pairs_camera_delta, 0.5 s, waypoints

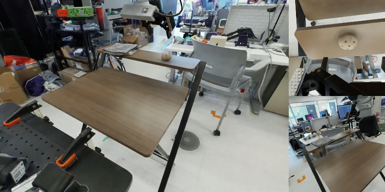R 68 -258 606, 32 49 81, -78 -35 52, 88. Camera 393, -2 -82 -57

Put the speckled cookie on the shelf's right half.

position x=+2 y=-2 z=+2 rotation rx=+0.1 ry=+0.1 rz=-0.1 grip=+1
